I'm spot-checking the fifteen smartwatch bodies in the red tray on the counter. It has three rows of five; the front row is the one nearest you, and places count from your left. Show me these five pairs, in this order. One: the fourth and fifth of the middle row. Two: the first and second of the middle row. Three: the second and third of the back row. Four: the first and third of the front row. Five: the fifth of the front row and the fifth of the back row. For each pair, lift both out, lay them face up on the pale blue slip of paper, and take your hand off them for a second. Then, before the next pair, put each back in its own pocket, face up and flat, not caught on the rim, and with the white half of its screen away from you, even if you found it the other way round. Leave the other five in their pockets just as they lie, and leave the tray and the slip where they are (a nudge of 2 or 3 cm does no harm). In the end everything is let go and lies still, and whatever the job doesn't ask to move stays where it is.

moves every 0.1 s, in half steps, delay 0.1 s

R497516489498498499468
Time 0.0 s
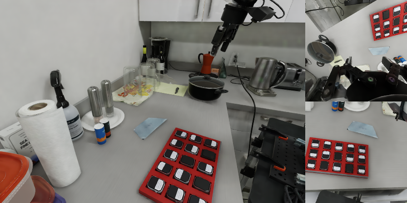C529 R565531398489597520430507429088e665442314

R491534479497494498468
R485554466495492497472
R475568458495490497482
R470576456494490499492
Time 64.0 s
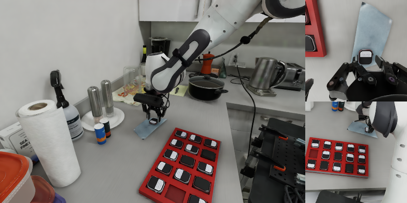C529 R504618408500600500411500545055e587483360

R517432466500474500500
R529442441501462498500
R540454421502456497500
R549468408502454497500
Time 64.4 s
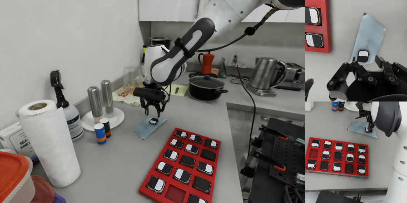C529 R503611404499600499406499534055e589479359

R553478406504452497500
R553486406505452498500
R552490408508452502500
R549490408508450502500
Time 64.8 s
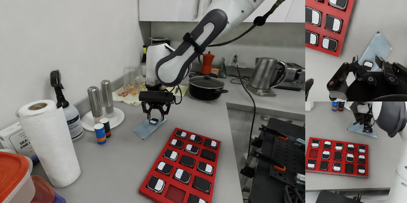C529 R507608391501600496401501511055e593472355

R549490408508450502500
R548488410508450502500
R548488410507452504500
R547488412507452504500
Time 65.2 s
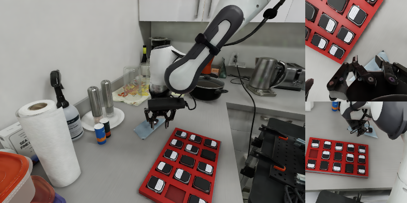C529 R511609375502600497401501483055e595467351

R547490412507452504500
R547490412507452504500
R546490411506450506500
R545488413506450506500
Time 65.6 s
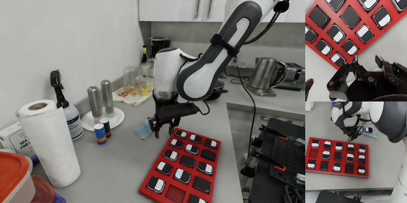C529 R515609361502600497408501461055e598463348

R545488413504450505500
R546488414504452505500
R544490414506452506500
R544490414506452506500
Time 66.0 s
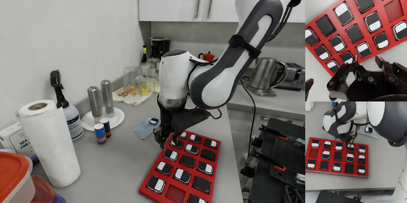C529 R519608348502600497420500440055e600461344

R545490413506450506500
R544498414504450505500
R541504420504452505500
R534504443503464506500
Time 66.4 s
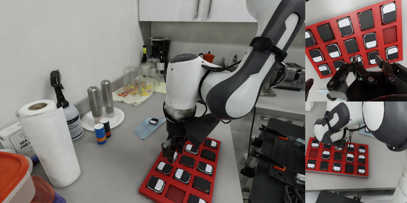C529 R524609334503600498437500422055e601459341

R530510455503466506500
R525514464503466506500
R522516469503470506500
R517522478503478506500
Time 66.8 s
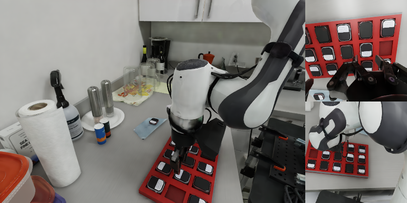C529 R526610328502600499450500414055e600459339

R513528485502486505500
R511530492502492505500
R509526496502494505500
R507524499504496505500
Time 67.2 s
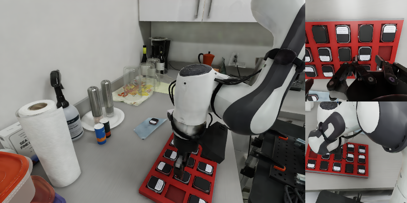C529 R527613327502600498453500411055e599460339

R504524500504496505500
R503522499504498505500
R501522498503498506500
R499520497503498506500
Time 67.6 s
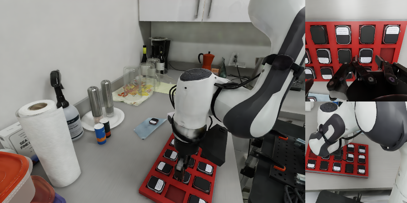C529 R528616327503600499454500411055e598461339

R498516499503498506500
R498512499504500505500
R498510499504500505500
R498508499504500505500
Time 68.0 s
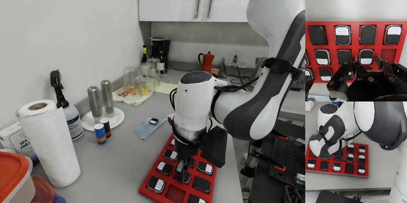C529 R528617327502600499455500411055e597462339

R498508499504500505500
R499506497
R501504498
hold
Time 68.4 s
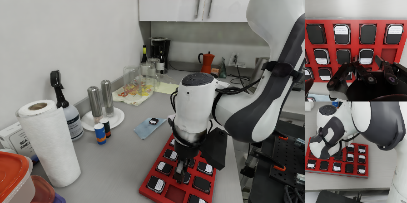C529 R527618326501600500455501411055e596462338

hold
R503498502
R504498500
R504498500
R504498500
R504498500
hold
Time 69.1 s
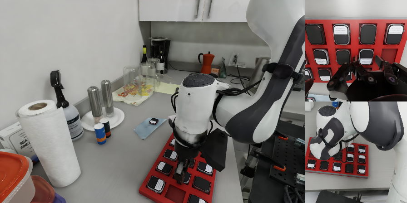C529 R528618327500600500455501411055e596463338

hold
hold
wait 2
R500498500499500502460
R500500500499500502460
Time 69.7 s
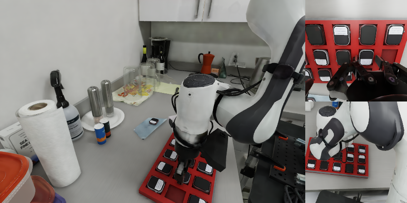C529 R528618326500600500455500411051e596463338

R502500501500500500460
R502502501500500500460
R502502501500500500460
R502502501500500500460
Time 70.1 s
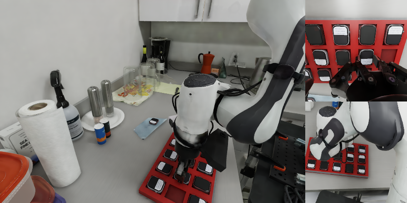C529 R528618326500600500455500411041e596462338

R502492501
R502482501
R501460503
R502442501
R495440518
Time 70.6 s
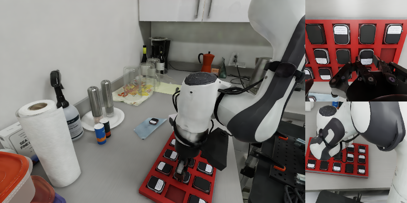C529 R527615327498600500455500411041e598461338

R489444535
R479458557498500495490
R471472568497498494490
R459484573497498494490
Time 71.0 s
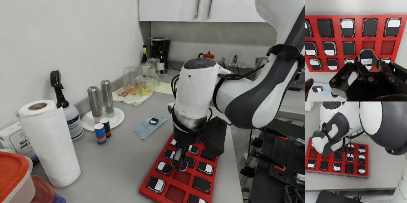C529 R525608335497600502454501411041e602458340

R452492574495498493490
R445500573494498494490
R442508571494498494490
R440512570494498494490
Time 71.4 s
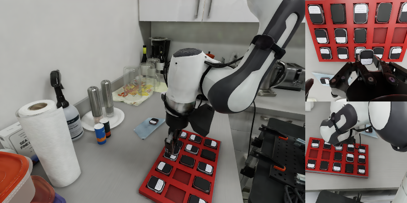C529 R520605346498600503454502411041e602458344

R438516569492498493490
R436516572492498493490
R436516574492498493490
R436516574493498496490
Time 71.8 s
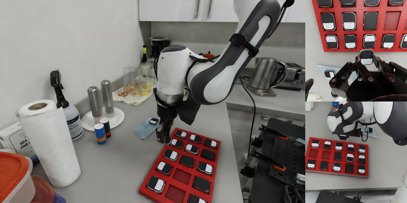C529 R512605360498600503454502411041e600462349

R436516574493498496490
R436516574491498495490
R437516575491498495490
R435516576491498495490
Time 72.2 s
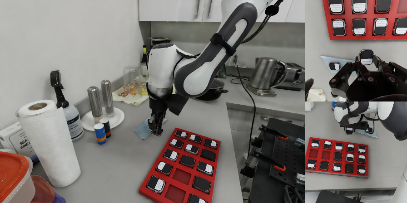C529 R506605371498600503454502411041e597467354

R435516576493498496490
R436532572493498496490
R440542565491496495490
R452544544491496495490
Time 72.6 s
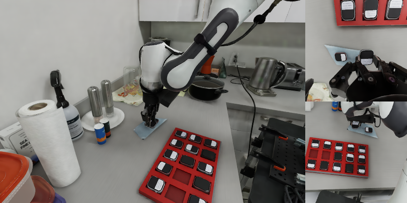C529 R499606384498600504454503411041e594473359

R458550534491498495490
R464550523490498497490
R467546518492498498490
R474546510492498498490
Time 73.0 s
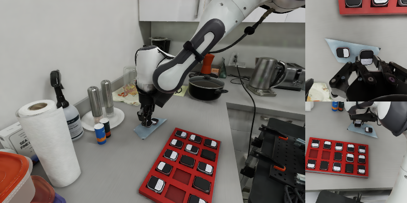C529 R495612391499600503454502411041e590480362

R480542503493498496490
R483538497493498496490
R484530496492498498490
R486528497494496499490
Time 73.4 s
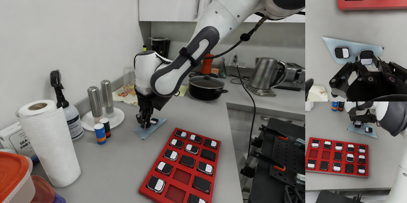C529 R494616392499600503454502411041e588484363

R486528497494496499490
R487528495494498499490
R486528497494498499490
R486528497494498499490
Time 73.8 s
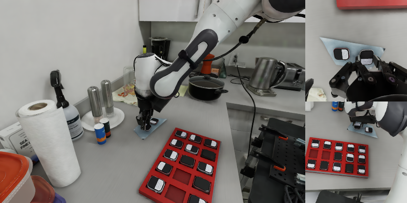C529 R494618391500600502454502411041e588485364

R483522497
R483518497
R486516497
R486514497
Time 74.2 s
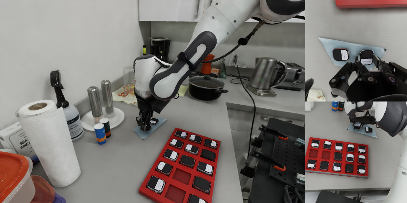C529 R494619392500600502454502411041e587487364

R486514497
R489512496
R491510495
R496504495
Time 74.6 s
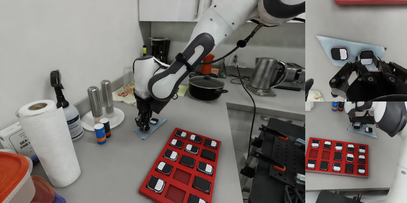C529 R493621392499600500455500411041e587488364

R498500495
R500498496
hold
hold
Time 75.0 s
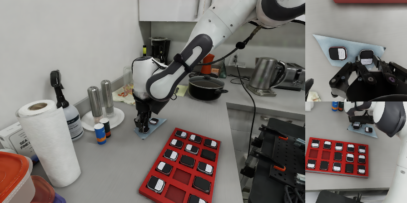C529 R492621391500600499455499411041e586489364

R503498502
R503498502
R503498502
R503498502
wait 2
R502498501500500500515
R502498501500500500515
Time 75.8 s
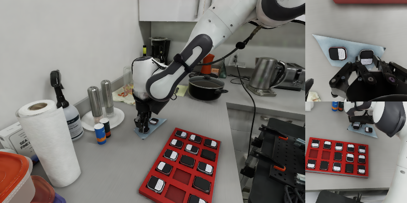C529 R492621391500600499455500411041e586489364

R502498501500500500515
R503498499500500500508
R503488499
R501480498
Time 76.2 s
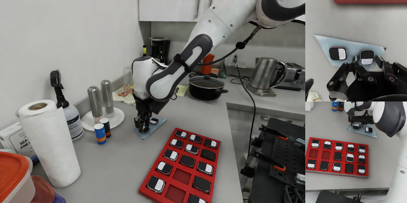C529 R492621391500600499455500411056e586489364

R501460498
R504442497
R505426496
R507418492
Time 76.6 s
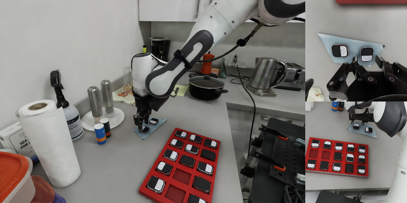C529 R491616392500600500454500411056e587487364

R511422488
R513432485
R516456484498466499500
R515478486498434499500
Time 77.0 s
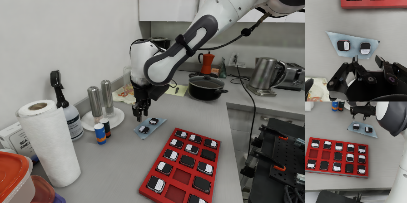C529 R490605393500600501456501410056e589481362

R516494488498408499500
R515500494498398499500
R514502499500392500500
R510502499500390500500
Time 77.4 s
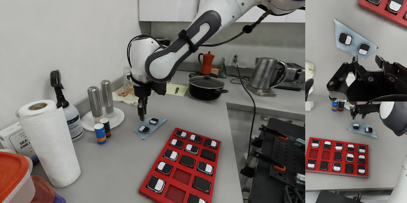C529 R491603391501600500497500400056e591480364

R516504512500404500500
R523506524499420502500
R532512541499432502500
R541516550499438502500
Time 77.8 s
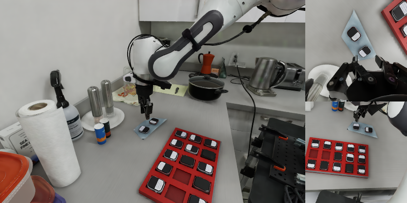C529 R495603395501600500546499411056e594480368

R541528550501440503500
R538536547500440504500
R530546540500440504500
R522552535499440506500
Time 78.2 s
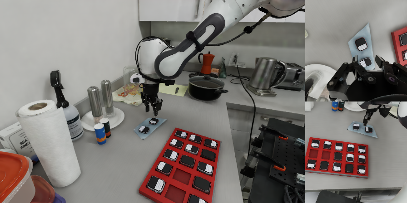C529 R502606403503600500567498426056e597480373

R507542520498456508500
R501540514500456509500
R498536512500456509500
R495528509500462509500
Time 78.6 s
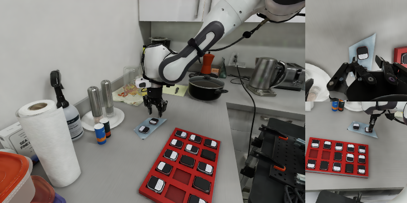C529 R506612408504600500584496446056e599483377

R491530504500476509500
R486528501500486509500
R483528497500492509500
R480524498501494510500
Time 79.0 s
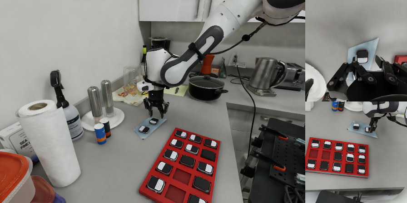C529 R507616408504600499588496453056e599485379

R479522500501494510500
R480522503501496510500
R480524503502496508500
R482522504502496508500
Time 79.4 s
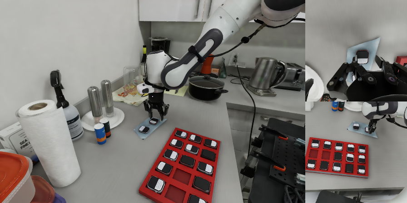C529 R507618407504600499589496454056e599487380

R481522505502496508500
R480516507502498508500
R479512509502498508500
R479512509502498508500
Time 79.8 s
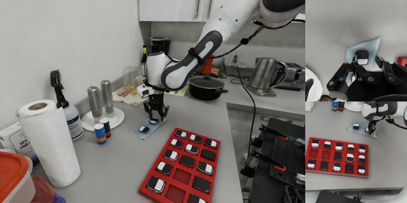C529 R507619407504600499589496454056e599488380

R480512507502498508500
R480512507502498508500
R480512507502498508500
R484510507501498507500
R489508503
R493502501
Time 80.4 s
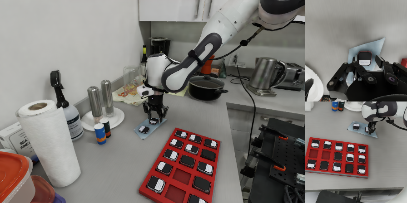C529 R506621408501600500589499455056e598489381

R495496497
R497494496
R499494497
R501496498
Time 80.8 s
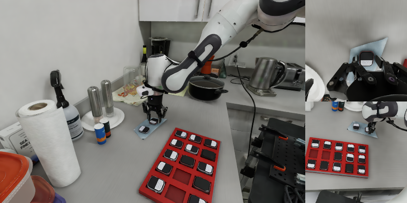C529 R505621408499600499589500455056e599490381

R503498499
R504498500
R504498500
R504498500
R504498500
R505498498
R504498497
R504498497
R504498497
R503500499501500498460
R500502500501500498460
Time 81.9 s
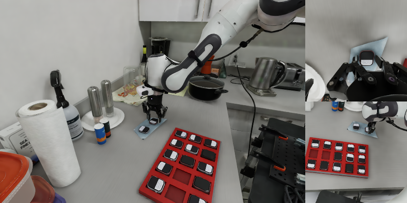C529 R504621408499600499589500455054e599490381

R500502500501500498460
R500500500501500498460
R500500500501500498460
R500500500501500498460
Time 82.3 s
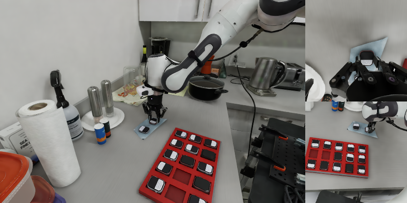C529 R505621408500600499589500455040e599490381

R500490500501500498460
R500480500
R499460502
R497440501
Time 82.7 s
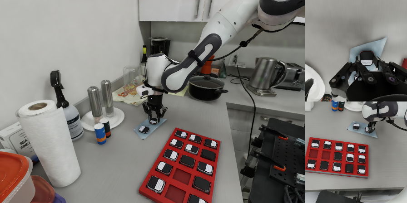C529 R505620408500600500589499455040e599489381

R500434484500512500490
R505434466500526500490
R515444440497536501490
R525452420497540501490
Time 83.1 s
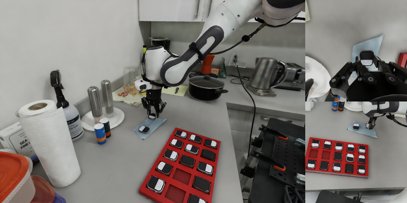C529 R503612407500600501585501448040e600484378

R528466406497540501490
R527476398497542501490
R525484399498542503490
R525490402498544503490
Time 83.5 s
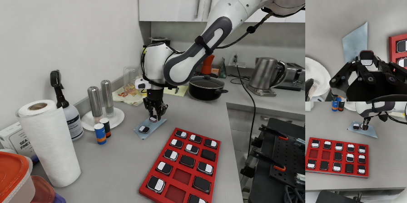C529 R505608394502600500575499434040e600478374

R526492409500544504490
R527492412500544504490
R526490413500544504490
R526490413500544504490
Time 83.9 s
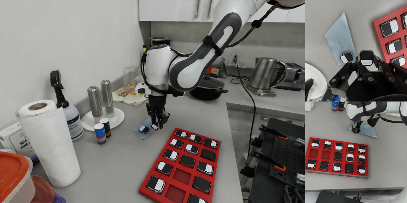C529 R508609380502600500560498420040e600473368

R526488413502544505490
R523488414502544505490
R523488414502544505490
R523488414500546504490
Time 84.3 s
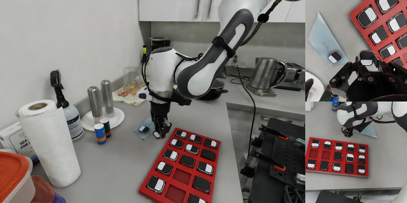C529 R510609366502600500542499409040e599469361

R523488414500546504490
R522488416500546504490
R521490418500544504490
R521490418500544504490
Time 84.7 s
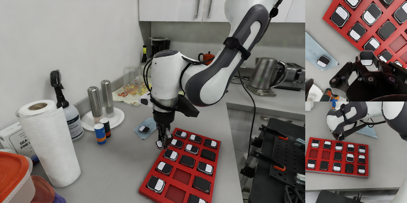C529 R513608350503600500520499402040e598465354

R521490418500544504490
R519490417502546505490
R519490417502546505490
R519488417499546506490
